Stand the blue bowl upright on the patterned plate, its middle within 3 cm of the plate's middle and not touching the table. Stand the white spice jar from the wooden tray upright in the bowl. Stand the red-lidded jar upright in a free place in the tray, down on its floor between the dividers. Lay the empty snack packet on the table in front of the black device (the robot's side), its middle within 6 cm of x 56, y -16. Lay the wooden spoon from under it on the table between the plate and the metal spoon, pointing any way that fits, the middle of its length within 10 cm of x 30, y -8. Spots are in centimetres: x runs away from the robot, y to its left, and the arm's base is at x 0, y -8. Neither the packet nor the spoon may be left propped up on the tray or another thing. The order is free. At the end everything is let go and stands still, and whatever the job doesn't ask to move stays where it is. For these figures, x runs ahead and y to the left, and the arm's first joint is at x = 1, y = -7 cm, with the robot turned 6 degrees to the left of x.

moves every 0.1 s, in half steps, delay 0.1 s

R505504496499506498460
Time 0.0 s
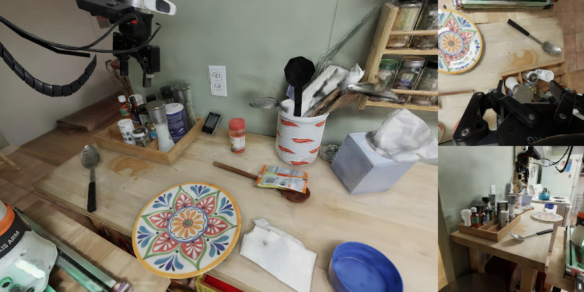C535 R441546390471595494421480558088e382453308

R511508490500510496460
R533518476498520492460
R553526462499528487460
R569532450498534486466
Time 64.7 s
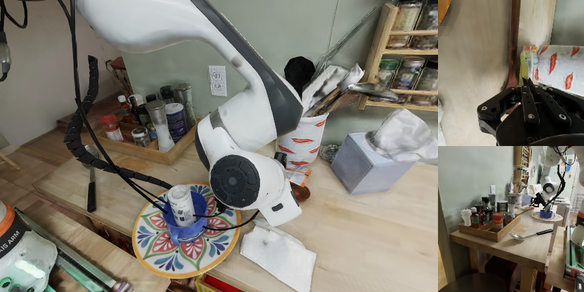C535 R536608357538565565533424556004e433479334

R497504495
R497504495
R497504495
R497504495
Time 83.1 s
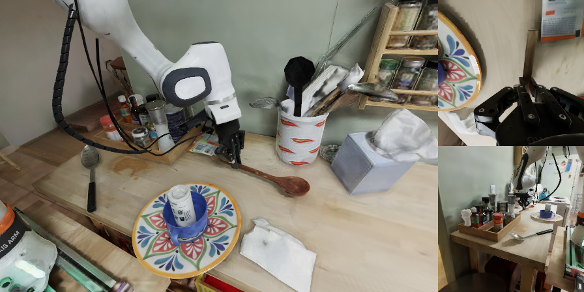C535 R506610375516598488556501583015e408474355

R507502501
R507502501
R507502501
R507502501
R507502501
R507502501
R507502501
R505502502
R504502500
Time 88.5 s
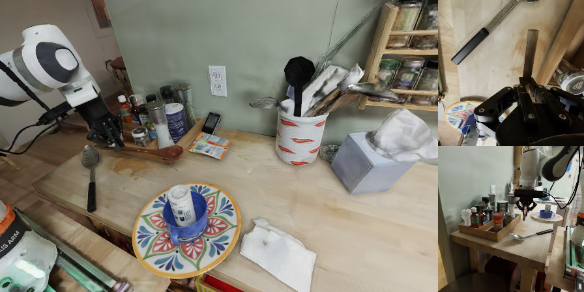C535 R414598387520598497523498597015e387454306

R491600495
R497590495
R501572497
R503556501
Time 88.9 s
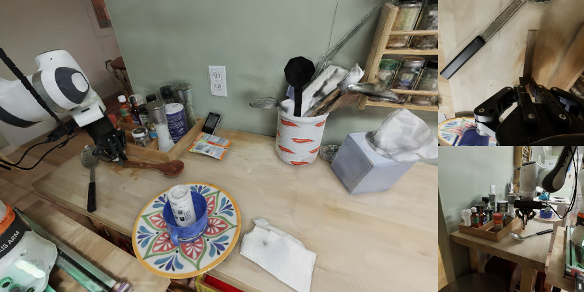C535 R413610387520598496523499597015e387455321

R502540504
R499530503
R497520504
R496514502
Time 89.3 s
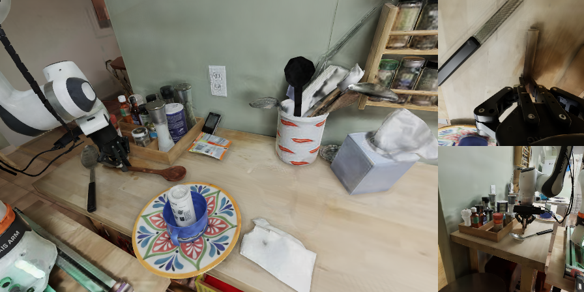C535 R414615387520598495524500597015e388456330

R496510500500500500518
R496512500500500500518
R496512497500500500518
R495510498500498500510
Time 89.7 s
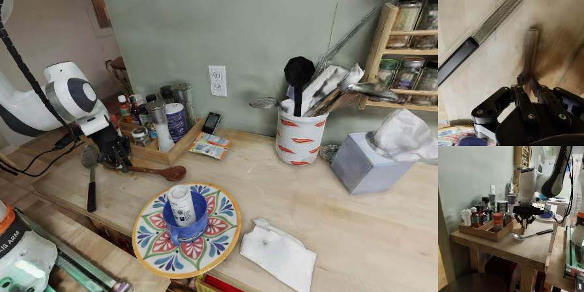C535 R414616387521598495524500597028e388457331

R495498498
R493488499
R489468501
R487450500
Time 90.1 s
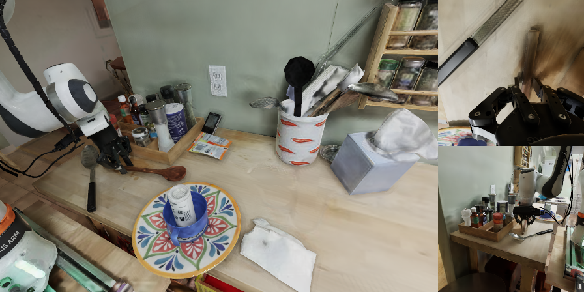C535 R413616387521598495523500597033e388457331

R484424499
R480404496
R479402492
R474410488
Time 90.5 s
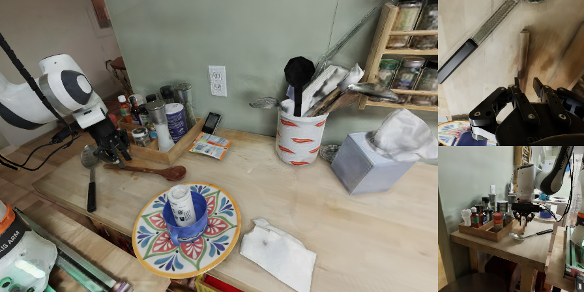C535 R413610390522597496524499597033e387455324

R474436481498496505500
R473460475496496506500
R475478474496496506500
R477488475494496507500
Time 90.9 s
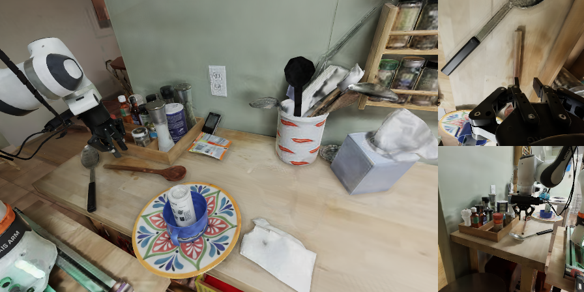C535 R412601391523597497524497597033e386454313

R478490477494498507500
R481490478494498507500
R483490483496496506500
R490490487
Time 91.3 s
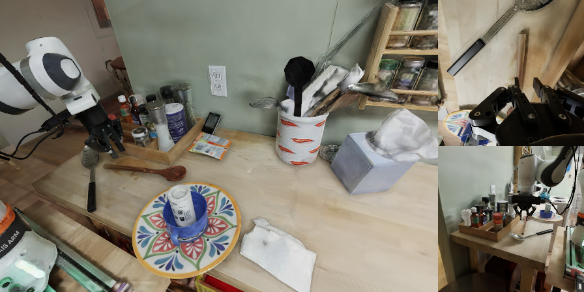C535 R411601389522598495524500597033e386454311

R495494494
R500498496
hold
R503502501
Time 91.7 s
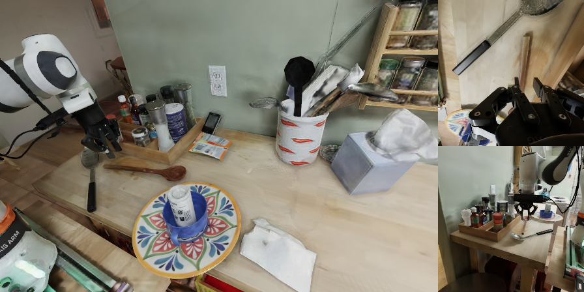C535 R409599387520598495523500597033e386454308

R502504504
R502502504
R502502504e510500507
R502502504
R504502503
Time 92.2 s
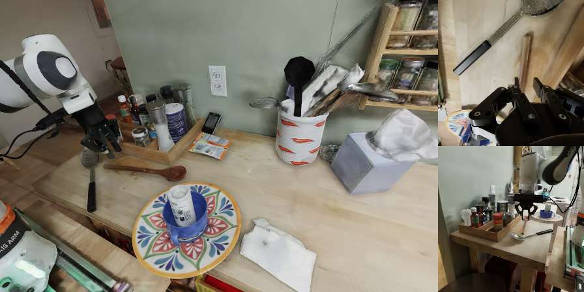C535 R409600387519598495523500597033e387454307

R506500504
R509500505
R509500505
R506500504
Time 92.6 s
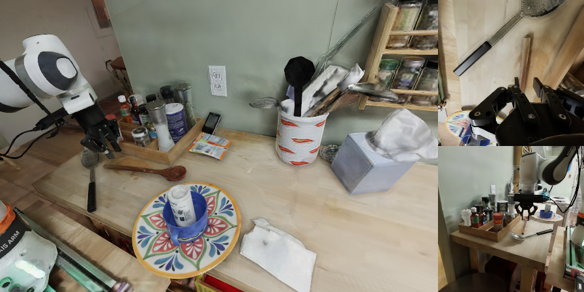C535 R409600387519598495523501597033e388454307

R504502503
hold
hold
hold
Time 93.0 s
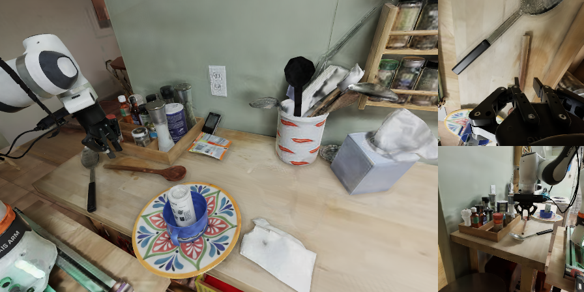C535 R410600388520598495522500597033e388454308

hold
hold
hold
hold
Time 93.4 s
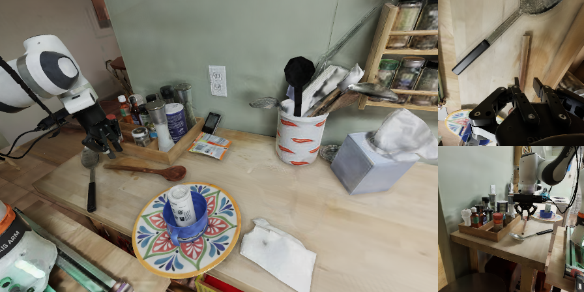C535 R410600388520598495523501597033e388454308

hold
hold
hold
hold
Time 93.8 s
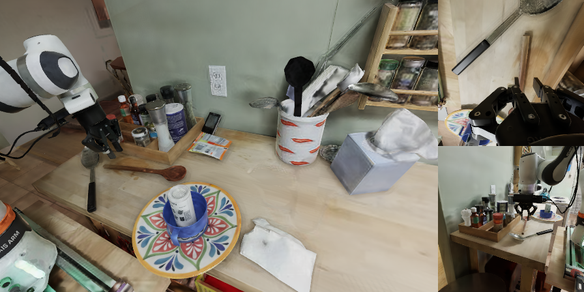C535 R410600388520598495523501597033e388454308

hold
hold
hold
hold
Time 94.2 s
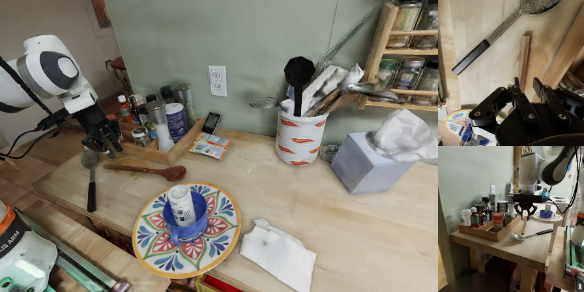C535 R410600388520598495523501597033e388454308

hold
hold
hold
hold
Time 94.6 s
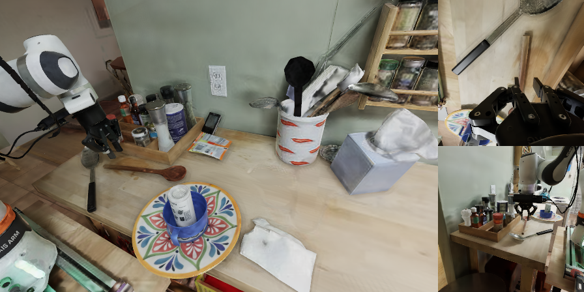C535 R410600388520598495523501597033e388454308

done
